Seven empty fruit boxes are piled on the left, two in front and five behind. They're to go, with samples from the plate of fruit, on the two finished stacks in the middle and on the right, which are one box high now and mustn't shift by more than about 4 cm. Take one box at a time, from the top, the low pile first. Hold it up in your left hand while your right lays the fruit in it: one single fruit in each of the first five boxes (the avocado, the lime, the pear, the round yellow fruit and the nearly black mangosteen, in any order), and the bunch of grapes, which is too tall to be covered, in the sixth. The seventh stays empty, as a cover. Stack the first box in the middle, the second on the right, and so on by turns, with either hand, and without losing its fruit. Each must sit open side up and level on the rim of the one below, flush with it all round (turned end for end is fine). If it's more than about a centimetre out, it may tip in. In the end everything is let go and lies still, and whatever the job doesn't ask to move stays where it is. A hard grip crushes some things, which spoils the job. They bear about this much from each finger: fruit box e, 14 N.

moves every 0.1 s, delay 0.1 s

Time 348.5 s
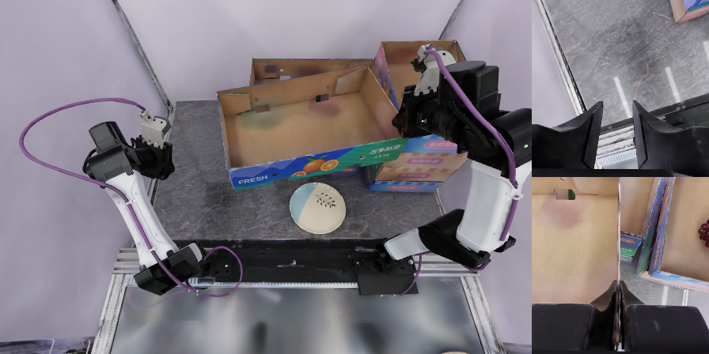C561 R574623356486557581599500517004 L423662353518573566595506468036

R500492526505501504497 L491509506499484496500
R497491524506501505497 L489509507499487497500
R498489520507501505497 L488509507498489499500
R500489519507503504497 L488510506498490499500
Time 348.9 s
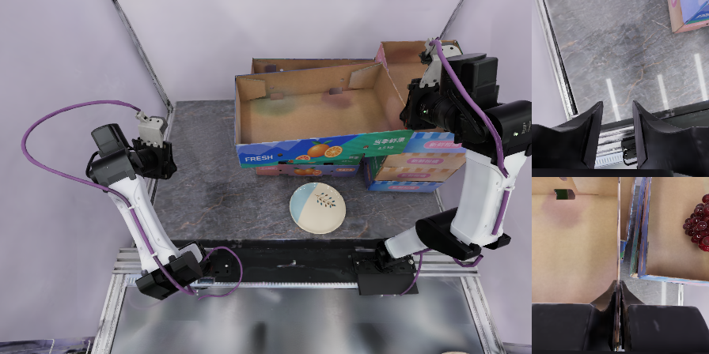C561 R579624361495558581600500507004 L424662353516571568597500477036

R500488518507502504497 L488510506498491500500
R498489518506502504497 L488510506498492501500
R498490518506502504497 L488510505498493501500
R499489517507502504497 L490509504498494501500
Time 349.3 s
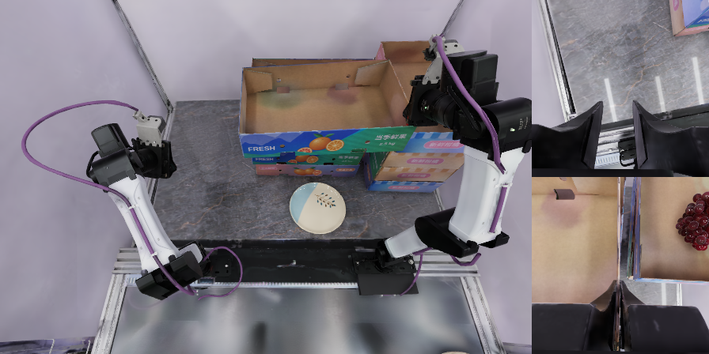C561 R582624363499558582600500501004 L423663353514571569598499481036

R501489515507503504497 L493505504499496501500
R502489515507503504497 L495502503
R498489514507501504497 L498501502
R493489514506499505497
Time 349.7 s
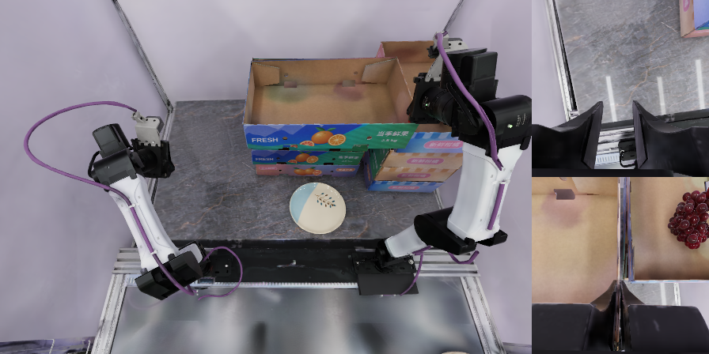C561 R585624365505557582600499495004 L421664354510572569599500486036

R490490513506497505497
R489489512506497505497
R490488509507496505497
R490487508507496505497
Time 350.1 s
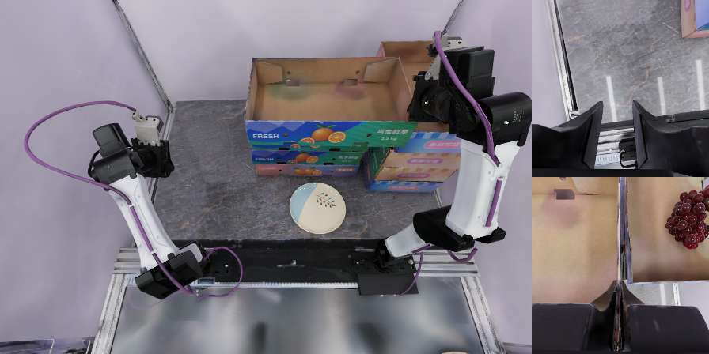C561 R586625366507558581600499493004 L420664354509572568599500486036

R490488508507496505497
R491490506506496504497
R493492504504497503497
R496496501502498502497
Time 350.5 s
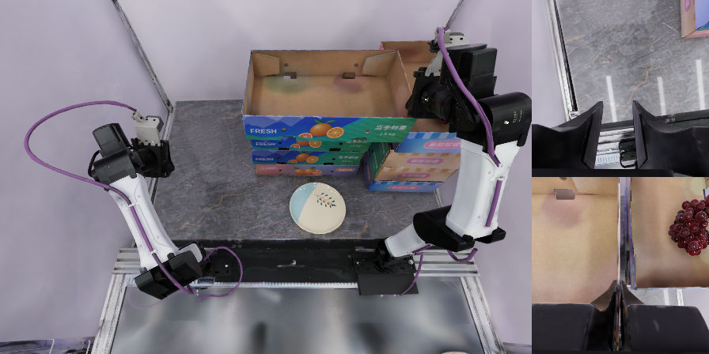C561 R584622368504554584600502495004 L420664354509572568599500486036

R498498499
hold
hold
hold
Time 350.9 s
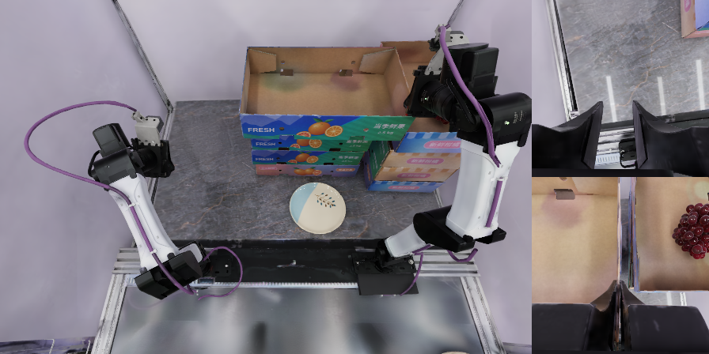C561 R583622369502553585600503496004 L420664354509572568599500486036

hold
R501502499
R501503500
R501503500
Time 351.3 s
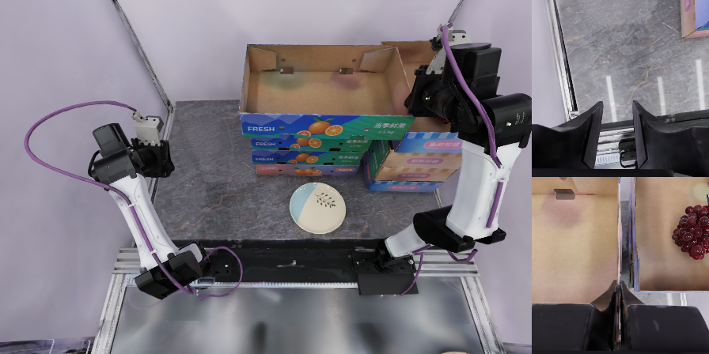C561 R583621368501552585600504496004 L420664354510572568599500486036

R500503500
R500503500
R500504509
R500505519
R499507529500500499497
R498505536
R497502538503498499497
R497500539504498498497
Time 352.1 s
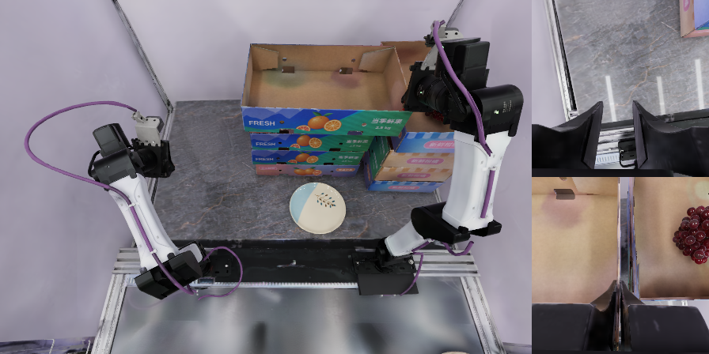C561 R583624375503555584600503494004 L421664354510572568599499486036

R498499540504498498497
R497497539505498498497
R498496537505498498497
R498495534505498498497
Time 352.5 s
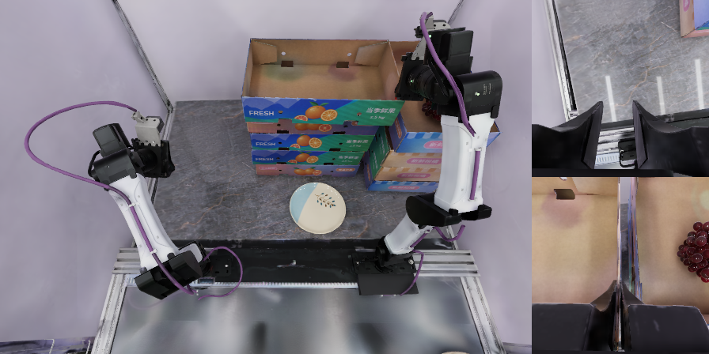C561 R583626386503555584600503494004 L421664354510572568599499486036

R499494524505498498497
R499494519505498498497
R500495515505498498497
R500496516504498498497
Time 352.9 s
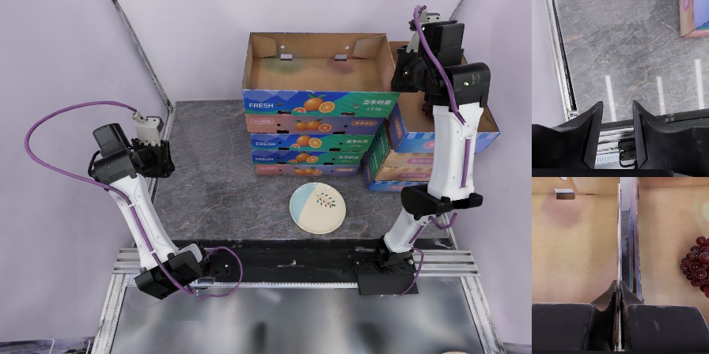C561 R582627392504554584600503494004 L421664354510572568599499486036

R500499517503498498497
R499501516502498498497
R499501515502498499497
R499499512503498499497
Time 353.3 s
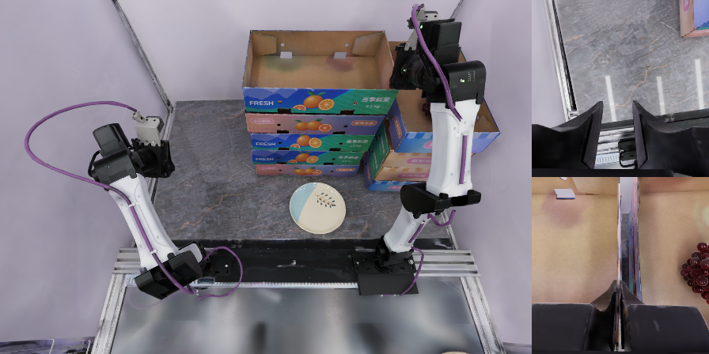C561 R583627396503553585600502494004 L421664354510572568599499486036

R500501509502498499497
R499505508
R500506505
R500503501
